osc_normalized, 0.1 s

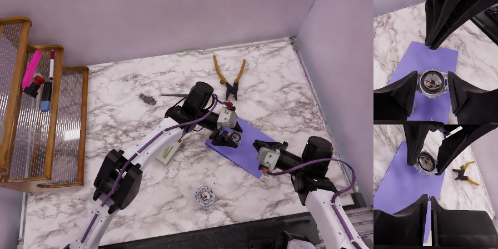R 320 -255 116, 60 72 -34, 72 -31 62, 5. L 348 -195 111, -40 -89 -22, -92 40 2, 50. Camera 74 -24 891, 39 -1 -92, -6 -100 -1

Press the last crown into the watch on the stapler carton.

[0.005, 0.007, 0.001, -0.002, 0.000, 0.004, 1.00, -0.001, -0.008, -0.001, 0.000, 0.000, 0.000, 0.82]
